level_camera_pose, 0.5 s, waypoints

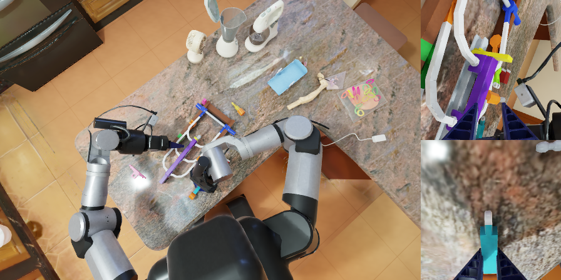R -50 947 -46, -22 93 -28, 79 0 -61, 15. L -120 854 123, 80 59 6, 60 -80 -4, 27. Camera 960, 0 99 17, 100 0 0
R487737238478593472579500439015 L470713281580559506560420496027

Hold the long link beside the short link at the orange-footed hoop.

R487731239478593472579500439000
